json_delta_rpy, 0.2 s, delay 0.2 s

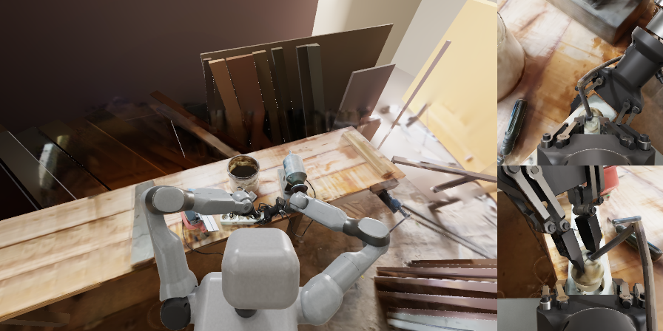R 456 -36 22, 0 75 -67, 100 0 1, 62. L 453 -51 86, 29 -30 -91, -71 -70 0, 21. Camera -85 -23 1144, 65 2 -76, 0 -100 -2

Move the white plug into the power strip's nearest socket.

{"right": {"grip": 0.24}, "left": {"position": {"x": 0.3, "y": -0.2, "z": -4.4}, "grip": 0.00}}
